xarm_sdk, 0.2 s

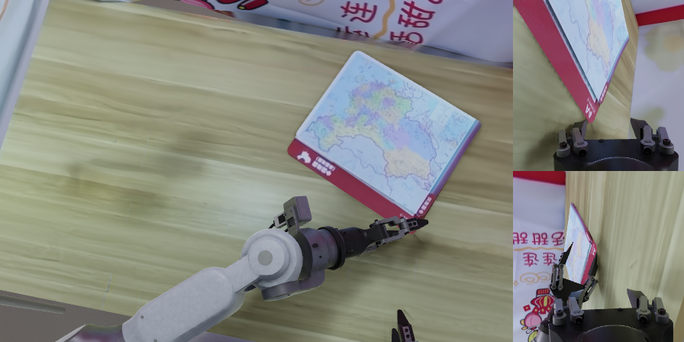R 248 -229 62, 87 24 -44, -42 -11 -90, 65. L 419 -238 34, 41 -80 -44, 21 -39 90, 65. Camera 175 -6 1110, 26 5 -96, 19 -98 0
right.set_servo_cartesian([247.5, -229.1, 62.1, -115.9, 0.0, -74.8])
right.set_gripper_position(613)
left.set_servo_cartesian([418.8, -238.0, 34.5, 116.0, 0.2, 27.6])
left.set_gripper_position(614)

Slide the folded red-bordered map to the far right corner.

right.set_servo_cartesian([247.4, -229.0, 62.0, -115.9, 0.1, -74.9])
right.set_gripper_position(615)
left.set_servo_cartesian([443.5, -260.4, 34.4, 116.0, 0.0, 26.1])
left.set_gripper_position(619)
